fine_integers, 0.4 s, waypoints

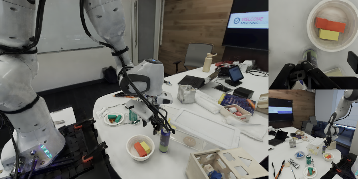R 443 -131 179, -1 0 -100, -16 99 0, 69. Camera 136 -516 652, 45 77 -46, 86 -51 -2
44339,-13135,17860,2437,-31223,40,6861

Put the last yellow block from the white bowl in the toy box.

43032,-10645,8123,251,-31424,-21,6793
